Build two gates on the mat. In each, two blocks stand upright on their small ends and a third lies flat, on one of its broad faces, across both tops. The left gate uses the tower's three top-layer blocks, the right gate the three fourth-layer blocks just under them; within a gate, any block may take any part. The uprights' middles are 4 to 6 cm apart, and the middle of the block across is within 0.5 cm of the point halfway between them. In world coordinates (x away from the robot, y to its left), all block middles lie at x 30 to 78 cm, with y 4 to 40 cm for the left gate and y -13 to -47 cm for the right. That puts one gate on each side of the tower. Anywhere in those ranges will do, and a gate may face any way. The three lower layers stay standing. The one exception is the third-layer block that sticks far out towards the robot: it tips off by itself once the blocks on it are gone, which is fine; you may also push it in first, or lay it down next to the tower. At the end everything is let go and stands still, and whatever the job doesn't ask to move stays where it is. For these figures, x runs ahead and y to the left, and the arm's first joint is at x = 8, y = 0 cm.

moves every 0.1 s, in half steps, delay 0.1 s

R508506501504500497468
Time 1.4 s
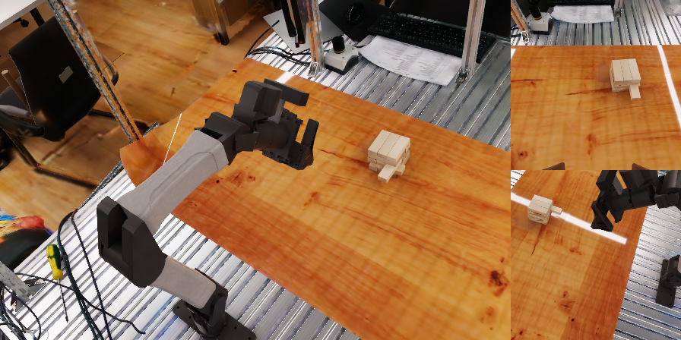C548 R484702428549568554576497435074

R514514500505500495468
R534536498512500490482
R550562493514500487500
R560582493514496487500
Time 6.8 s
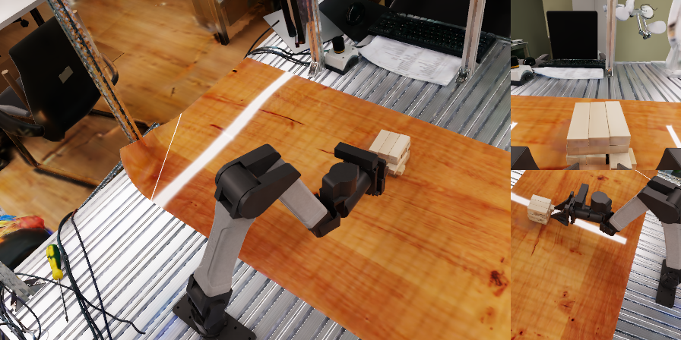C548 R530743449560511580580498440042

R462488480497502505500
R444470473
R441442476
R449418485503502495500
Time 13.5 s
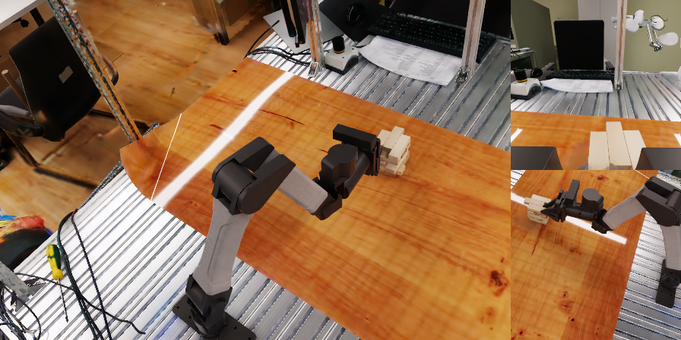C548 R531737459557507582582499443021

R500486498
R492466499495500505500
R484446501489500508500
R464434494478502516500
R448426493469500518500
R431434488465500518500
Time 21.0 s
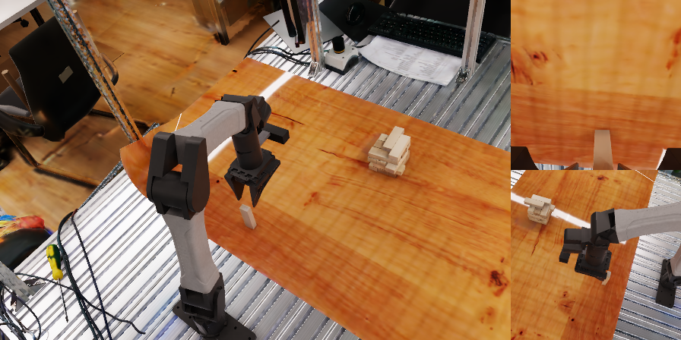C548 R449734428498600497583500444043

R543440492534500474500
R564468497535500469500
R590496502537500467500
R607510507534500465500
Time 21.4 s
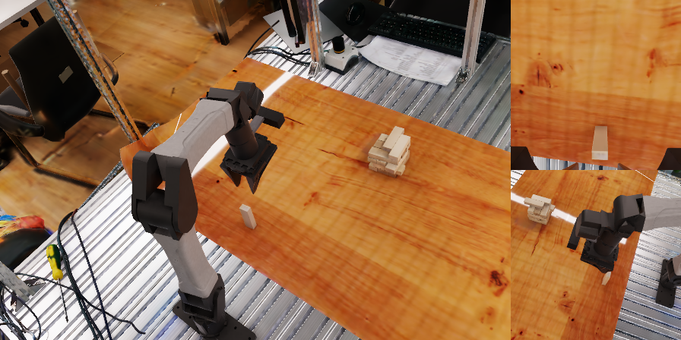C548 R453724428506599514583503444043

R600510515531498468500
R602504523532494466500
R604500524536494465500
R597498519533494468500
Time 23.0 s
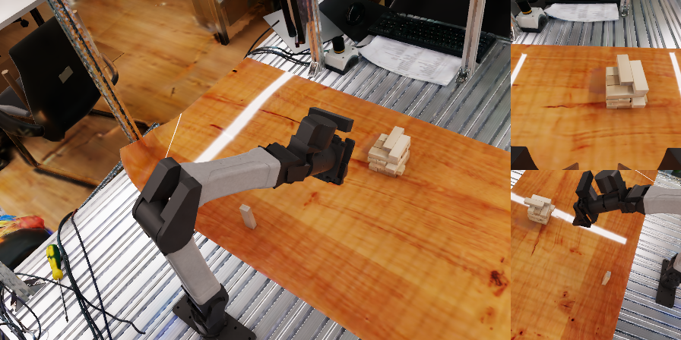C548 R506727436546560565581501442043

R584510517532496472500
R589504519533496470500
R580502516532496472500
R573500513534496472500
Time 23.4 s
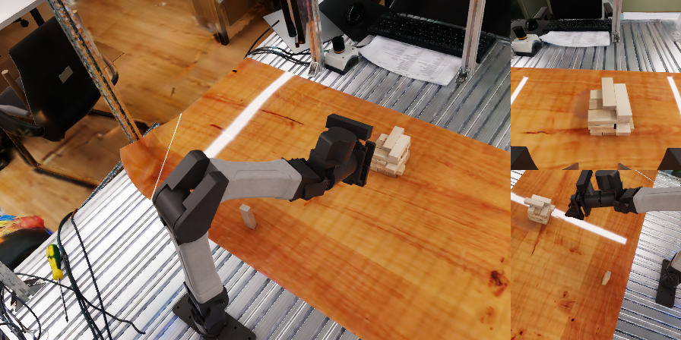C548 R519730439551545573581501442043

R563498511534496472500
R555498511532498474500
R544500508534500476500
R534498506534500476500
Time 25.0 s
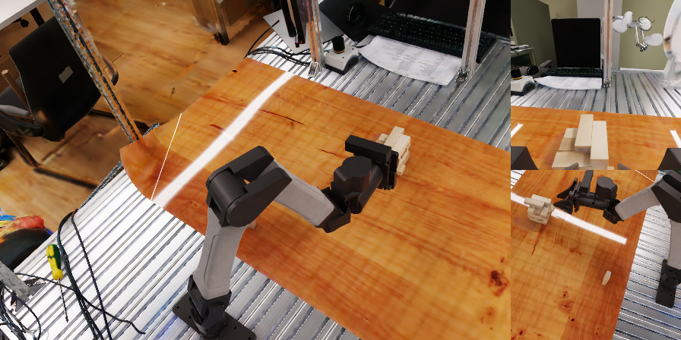C548 R535733444556509582583499444043

R510498498
R509498496
R511498496
R509498496
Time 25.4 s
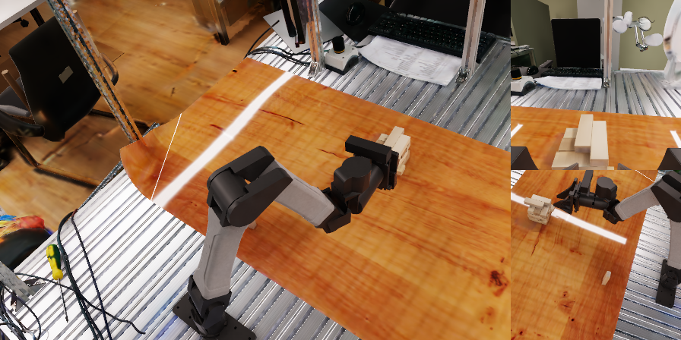C548 R536733445556509582583499444043

R508498499
R504498499
hold
hold
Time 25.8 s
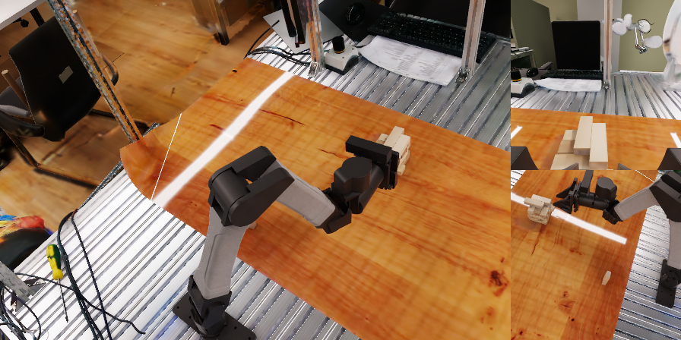C548 R536732445556507582583499444043

hold
hold
R508506513
R516508523502500500500
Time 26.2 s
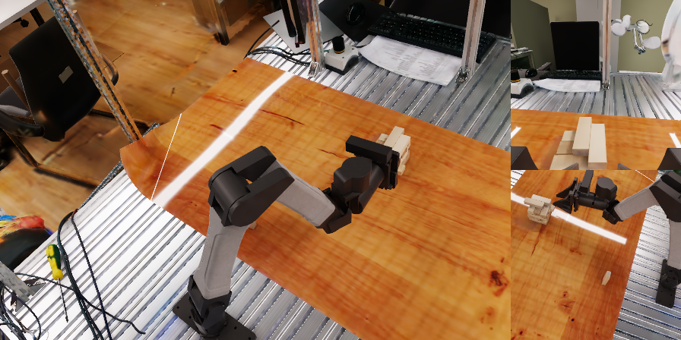C548 R536732445557507582582499443043

R519508527
R513508528
R505504526
R502502520
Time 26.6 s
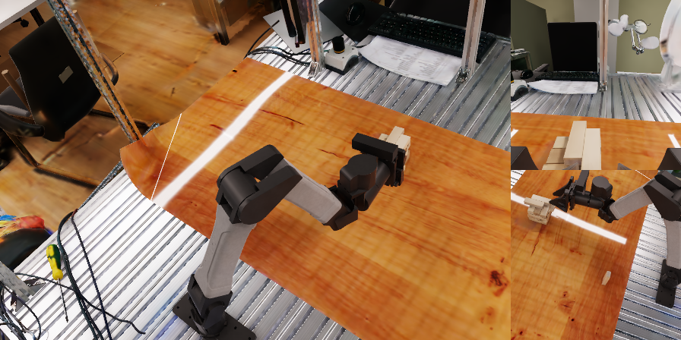C548 R540733448558506581582499442043

R499510514
R498520511
R498526511497498505500
R496524513
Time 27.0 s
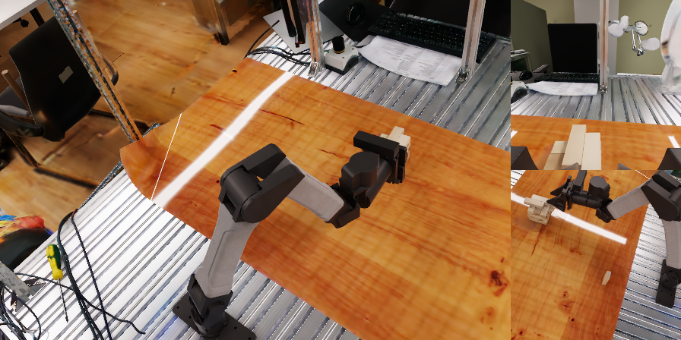C548 R541734449558506581581499442043

R496516511
R494508509
R493504507
R493502507
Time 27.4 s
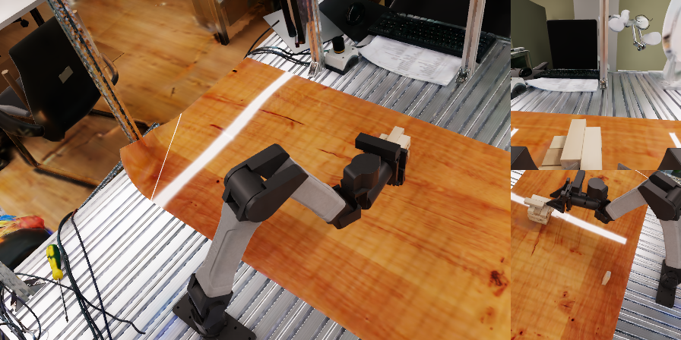C548 R542737450558507581582499442043

R495502507
R495502507
R495502507
R497502505
hold
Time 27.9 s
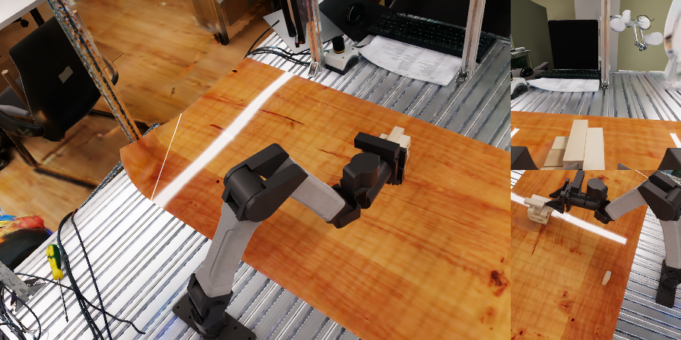C548 R541737451557507582582499443043

hold
hold
R500502500498500500494
R500502500498500500494
R500502500498500500488
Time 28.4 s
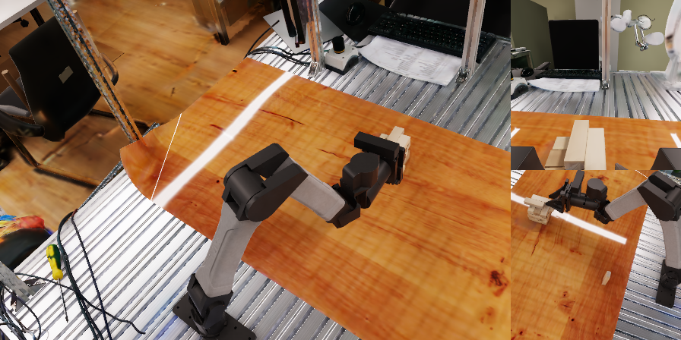C548 R541737451557507582582499443036

R498502498498500502488
R498504498498500502488
R498502498498500502490
R498502498498500502494
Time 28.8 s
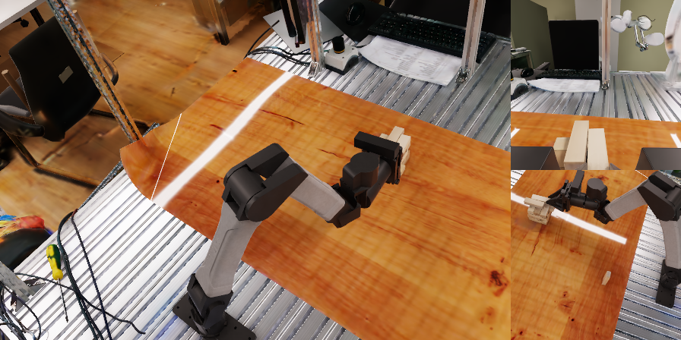C548 R541736451557507582582499443022

R500502498498500502491
R498502498498500502494
R498502498498500502494
R498484498498500502504
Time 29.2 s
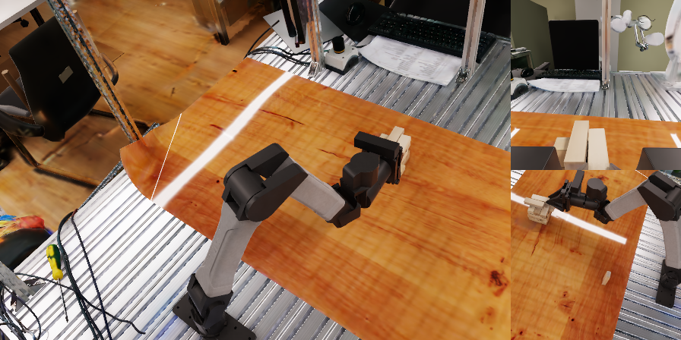C548 R541736451557507582582499443021

R500464498
R506430487495500505500
R510398476491500506500
R505394469481500509500
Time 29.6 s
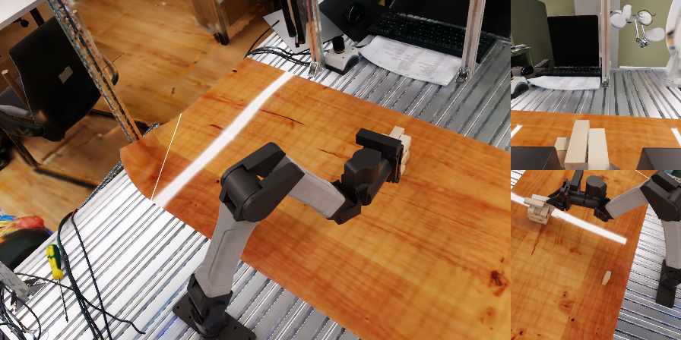C548 R541735451557512582582502443021

R496400464474498513500
R465438462463498519500
R433482463456498526500
R407516466455498530500
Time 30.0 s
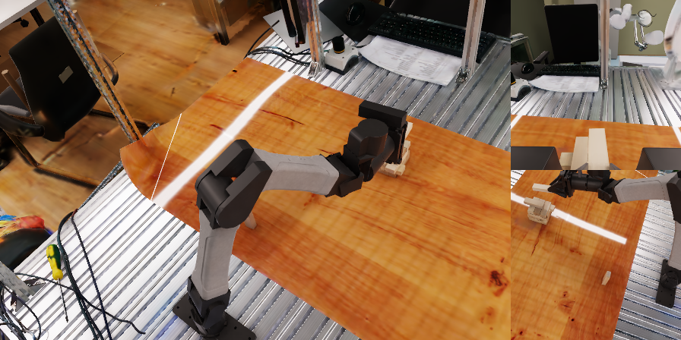C548 R540720448555524580582500443021

R397524472456500528500
R398514477461500523500
R402500477465500518500
R408492472466502516500
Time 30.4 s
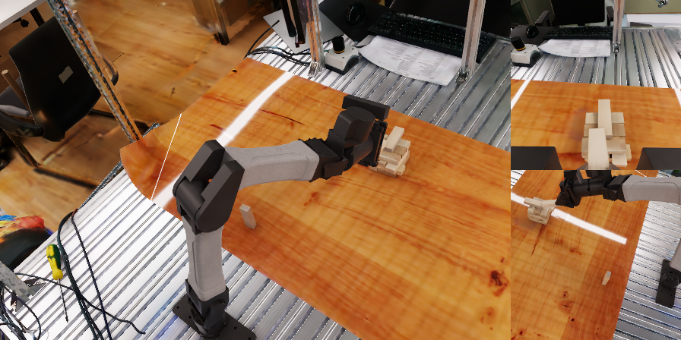C548 R524724446547550573583502444021

R412490471468502514500
R412488473468502514500
R412484475470502513500
R417480476472504513500
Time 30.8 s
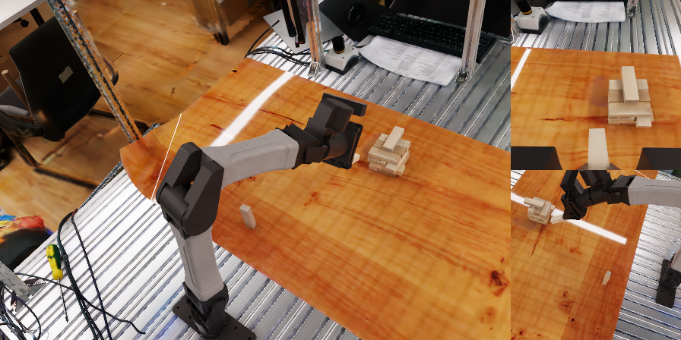C548 R509727443540567562584502445021

R415478477474504513500
R415478477474506513500
R415478479474508515500
R415480479474508515500
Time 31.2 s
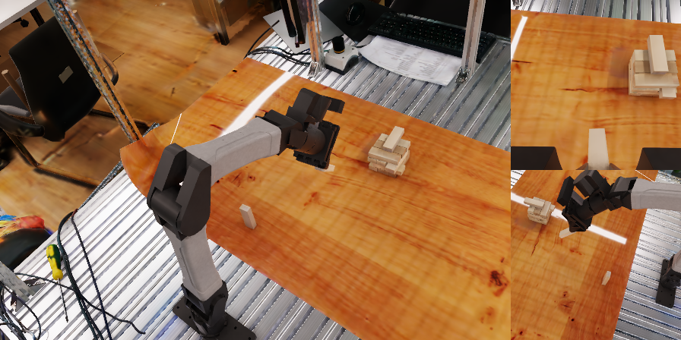C548 R494728441531581550585500447021

R413480477474508515500
R415484477475508517500
R413490477475510517500
R415494479475510517500
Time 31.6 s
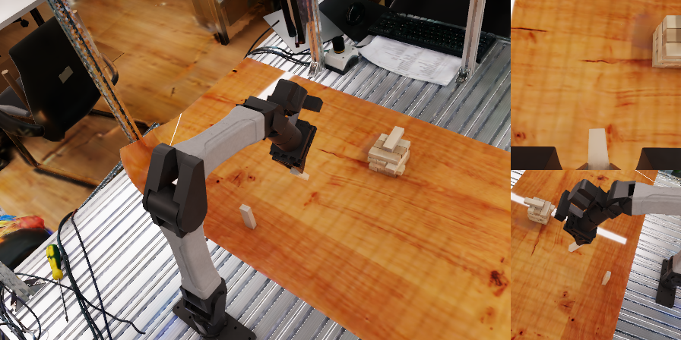C548 R478726439522591535585499448021

R415502481473510517500
R415516481467510520500
R424528483465510522500
R438534485469510520500
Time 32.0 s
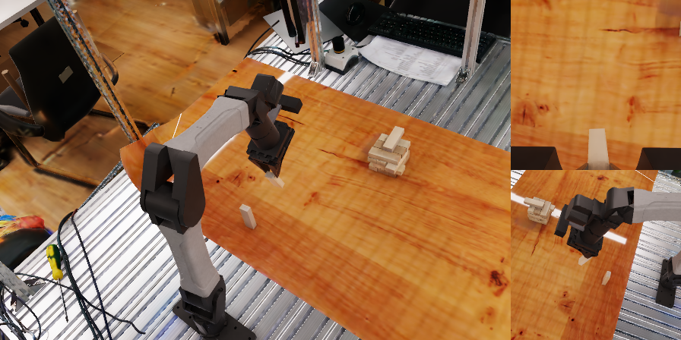C548 R464727438513597521585499448021

R452538484469510520500
R463534488471510519500
R471530497475508519500
R480530502480506516500
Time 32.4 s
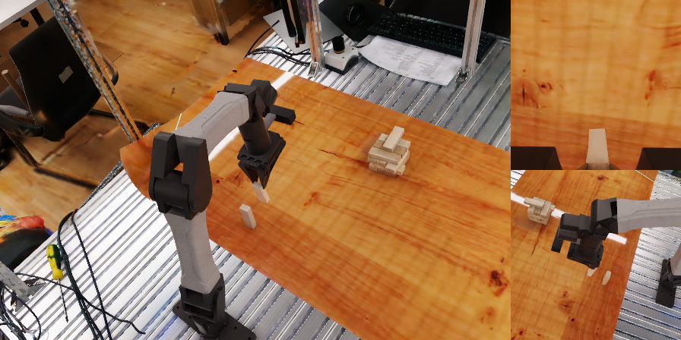C548 R457732435504600502584498446021

R484526503486506513500
R489522506492504510500
R492520510495504509500
R494516511499504508500
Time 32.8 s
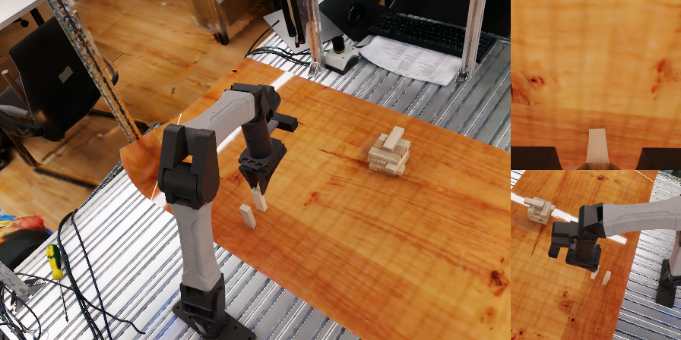C548 R456735434501600494584496446021

R494518513501504506500
R494520513503504506500
R495520515505504505500
R495518515505504505500
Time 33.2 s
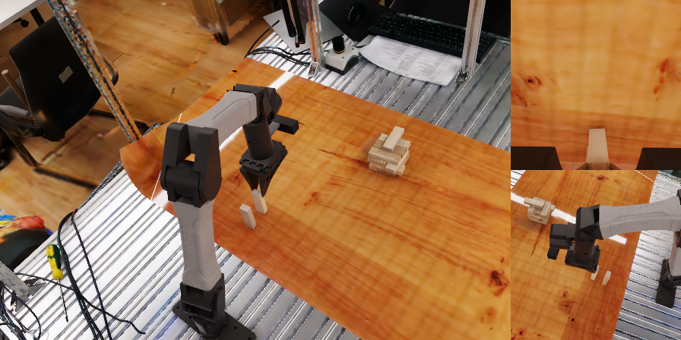C548 R456737434500600492584496446021

R494518513505504505500
R492516512503504506500
R492516512503504506500
R494516511503504506500
R494516511505504505500
R494514511505504505500
R496510511505502503500
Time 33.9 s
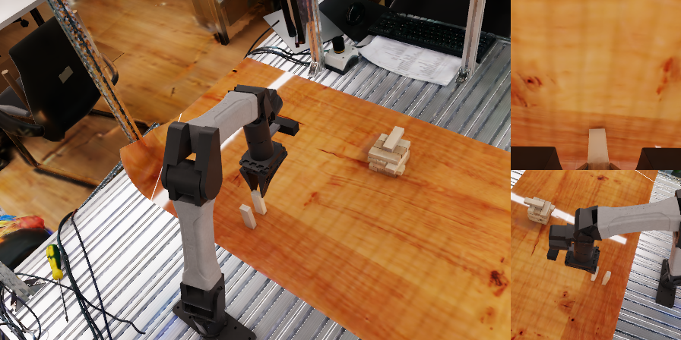C548 R456738434498600492584497445021

R499510506
R500508502
R500506500
hold
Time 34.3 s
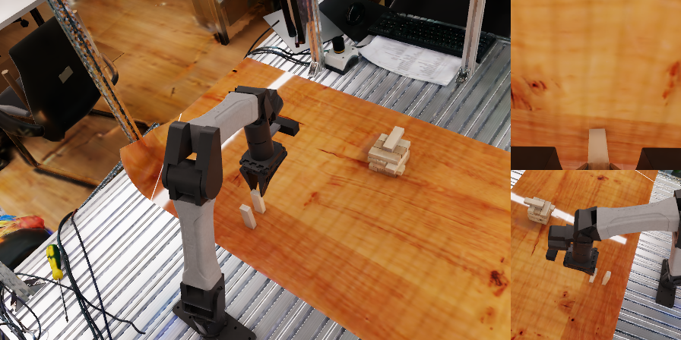C548 R455739435497600494583499445021

hold
R502502498500500500530
R502502498500500500530
R502500498500500500521
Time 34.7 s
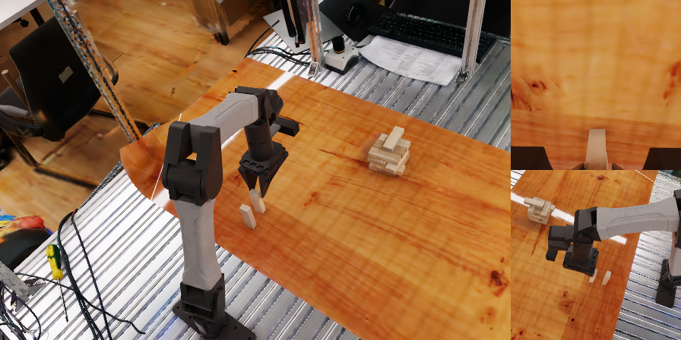C548 R455739435497600494583499445040

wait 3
R500486502
R500474502
R502448502504500497500
R507422503505500495500
R525406502514500489500
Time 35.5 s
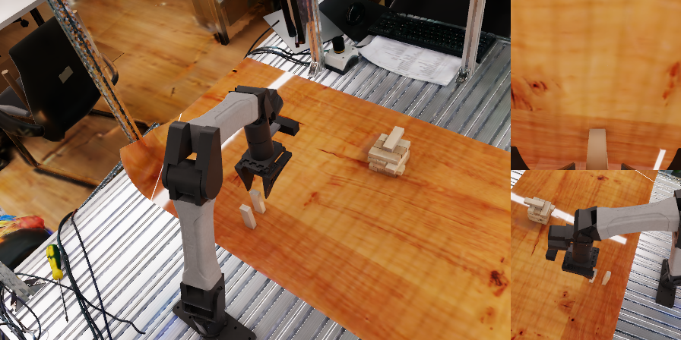C548 R455738436497600494583499445051

R542400499520500484500
R564412493525500481500
R586420493528498477500
R586434493526496477500
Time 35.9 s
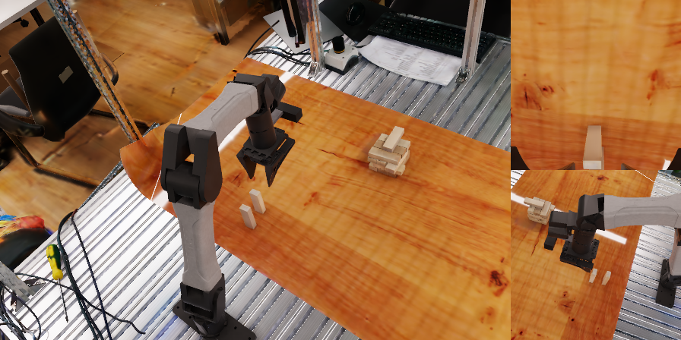C548 R460729437500600502582501443051

R592446504528494477500
R598450513530492474500
R609450517532492472500
R588450517528492475500
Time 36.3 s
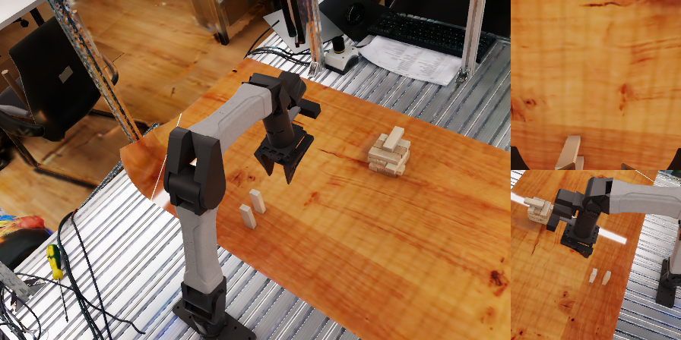C548 R472727435506599510581501442051

R589452519528492475500
R589454519528492475500
R601454521530492474500
R586454517526494477500
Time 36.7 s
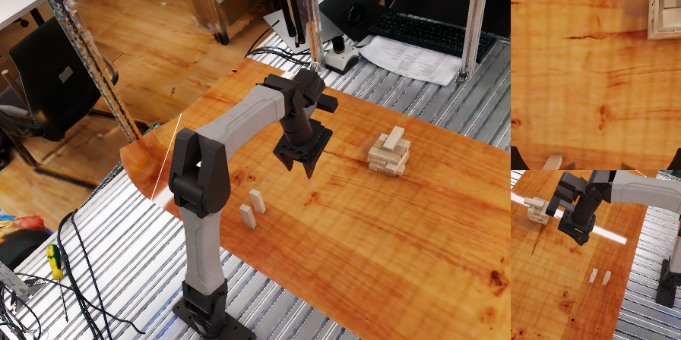C548 R486726436514597520581500442051

R587456521526492477500
R589462521526492477500
R601466521526492477500
R586470517523494480500
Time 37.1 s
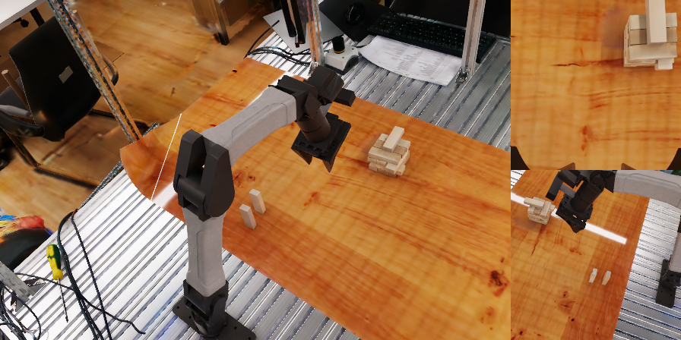C548 R496723437521593529581500442051

R587476521521494480500
R588478525521492480500
R600478527525492479500
R585478521521494480500
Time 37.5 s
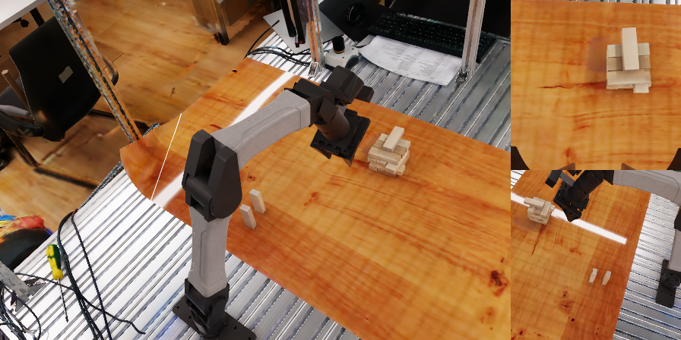C548 R508723439526589538581501442051

R586482525521494480500
R586486537522492478500
R594490546524492477500
R592498551526494475500
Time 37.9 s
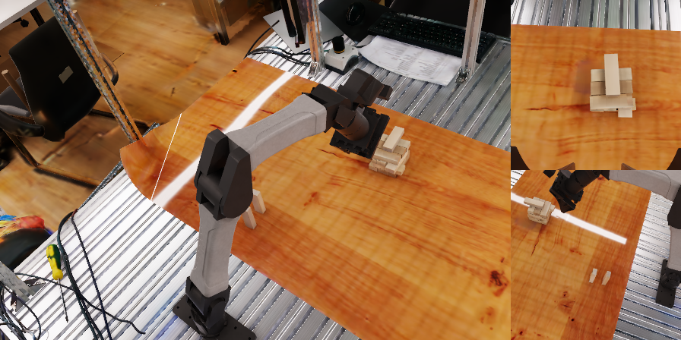C548 R520724442531583546581501442051

R582500552524496475500
R573498554522496476500
R557494547519496480500
R548496540516498485500
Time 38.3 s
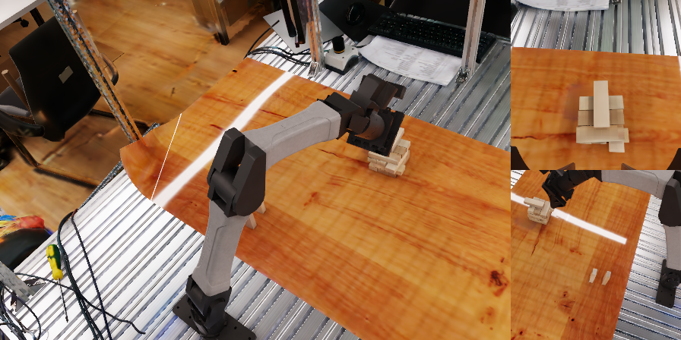C548 R529728448537576553582501443051

R539494536512498488500
R536490532512498488500
R529486527510500488500
R527482526508500490500
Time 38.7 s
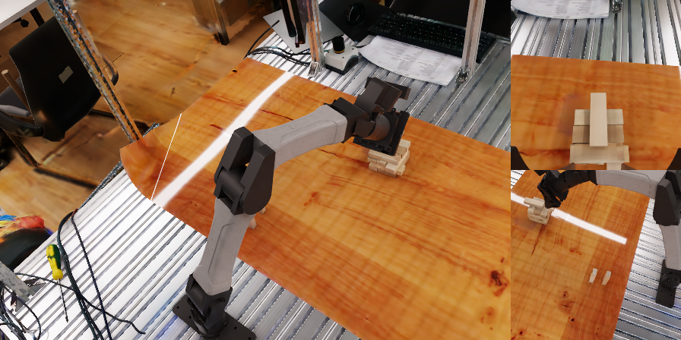C548 R533731452539573557583500444051

R525484524506500491500
R525490524505500493500
R520490519505500495500
R519490517503500495500
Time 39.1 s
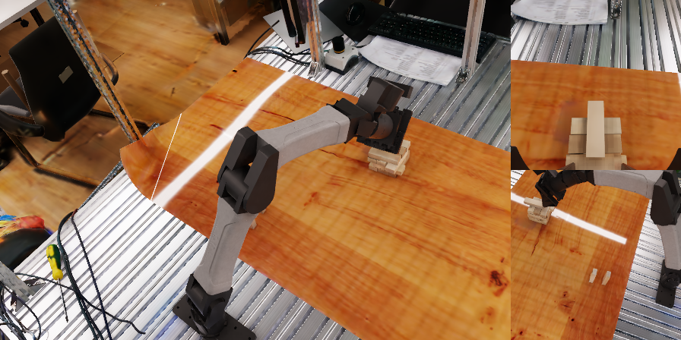C548 R536732454540571558583499444051

R517488517503500495500
R517484517505500495500
R512484512503500495500
R510484510
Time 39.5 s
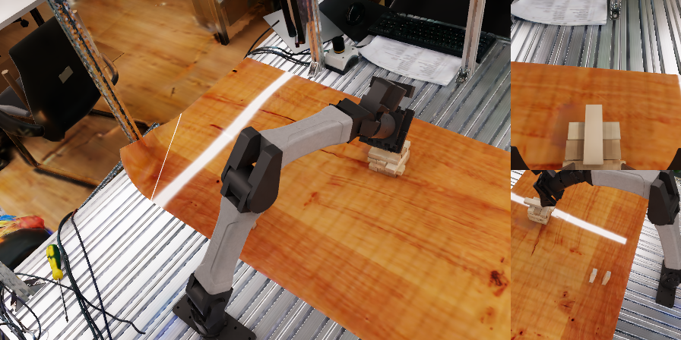C548 R537733455540571558583499444051

R510484510
R510484510
R510484510
R508486509
R503492506
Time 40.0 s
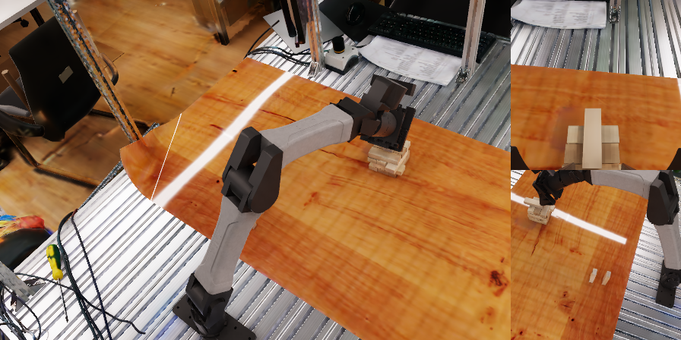C548 R538731455541570559583499444051

hold
hold
hold
hold
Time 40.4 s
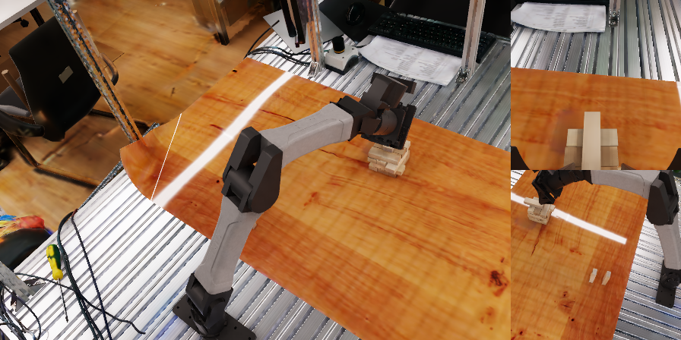C548 R539731456542569559583499444051

hold
hold
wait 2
R502504514
R505508526502500500500
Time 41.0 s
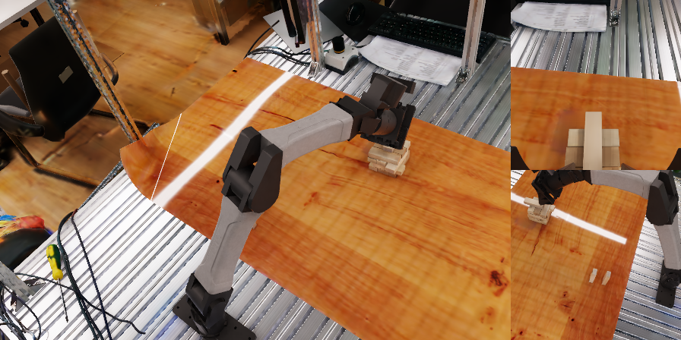C548 R538731456541569559583499444051

R506510533
R503514528
R505514517
R505516505
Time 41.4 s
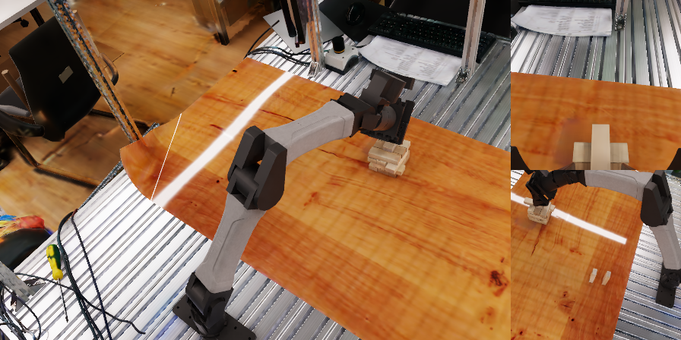C548 R539733462540569561584500445051

R508516499
R510518498496504499500
R512520500496504499500
R510518500
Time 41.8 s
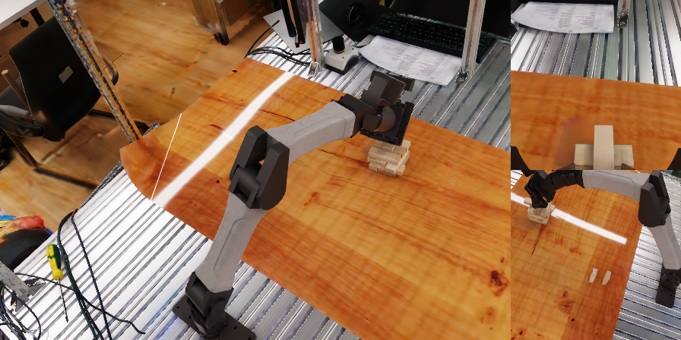C548 R539735463539570560583500445051

R508510499
R508502499
R508498497
R508500497
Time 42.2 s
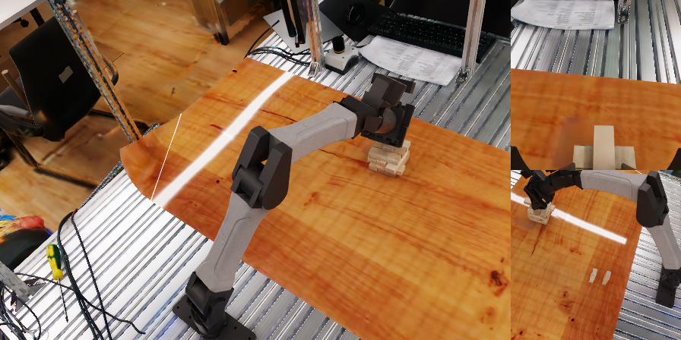C548 R539737463539570560584501445051

R508500497
R506500499
R504500499
hold
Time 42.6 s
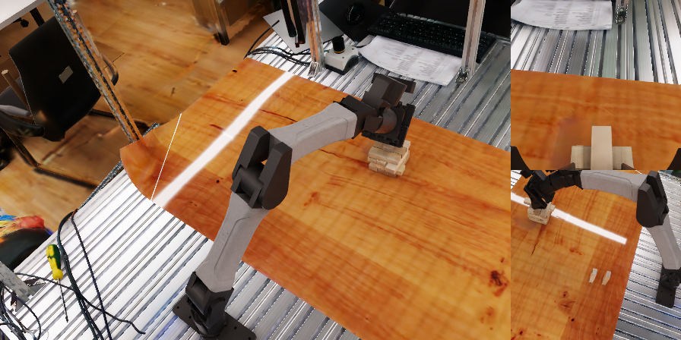C548 R540737463540570559583499444051

hold
hold
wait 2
R498502498500500502494
R500502498500500502494
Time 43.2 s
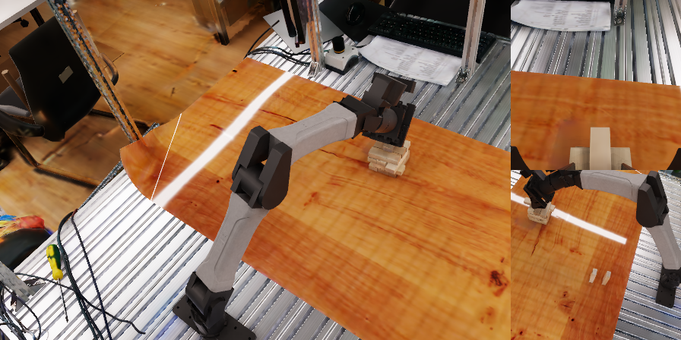C548 R540737463541570559583499444048

R498502498498500502488
R500502498498500500488
R500502498498500500488
R500502498500500500488
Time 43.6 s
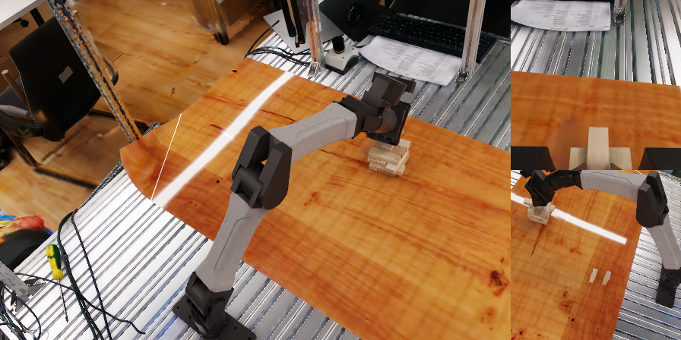C548 R540737463541570559583499444028

R500502498500500500488
R500502498500500500491
R500502498498500502492
R500502498498500500494
